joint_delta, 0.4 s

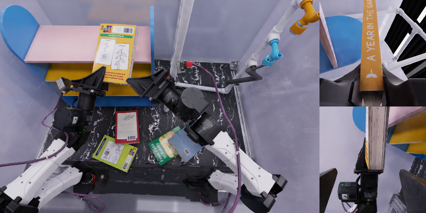R joints 47 74 80 -2 -1 65, 265 32 461, 66 74 8, 38 -24 -89, 95. L joints -26 57 45 36 -15 -89, 318 157 450, 90 -16 41, -39 17 91, 22. Camera -28 -41 903, 44 0 -90, 4 -100 2

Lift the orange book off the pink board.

R507517524535506486501 L507500524518519487478
